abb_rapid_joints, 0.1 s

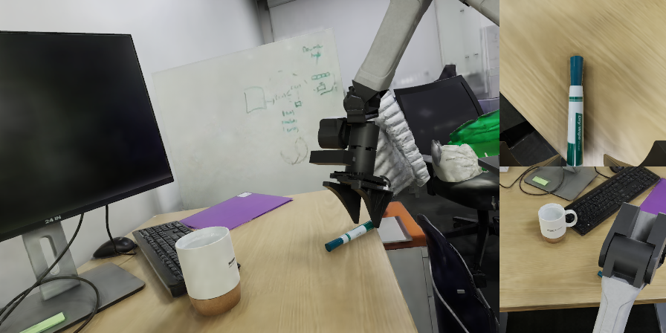R joints -32 127 73 -27 -24 -71, 348 -178 20, 32 28 -90, 65 -76 -1, 50. Camera 438 516 286, 19 -97 -15, -97 -15 -21
MoveAbsJ [-31.8,127.5,72.7,-27.5,-24.2,-70.5], vmax, fine, tool0;
g_MoveTo 49.9;

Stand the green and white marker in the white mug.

MoveAbsJ [-30.4,128.4,72.5,-26.7,-24.1,-68.7], vmax, fine, tool0;
g_MoveTo 51.7;
